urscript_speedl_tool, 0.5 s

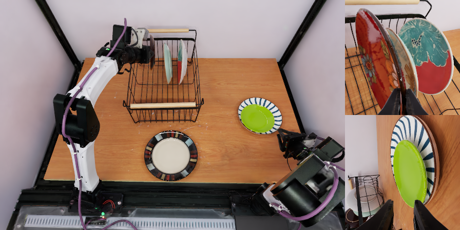R 429 763 376, -19 45 87, 9 89 -44, 19. L -100 613 679, 52 56 65, 86 -31 -42, 4. Camera 851, -1 85 52, 100 1 0

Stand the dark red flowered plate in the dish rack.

speedl(in_tool([0.000, 0.000, 0.000, 0.01, 0.01, 0.01]), a=5) # right
rq_move(198) # right
speedl(in_tool([-0.011, -0.012, 0.024, -0.01, 0.00, -0.04]), a=5) # left
rq_move(255) # left
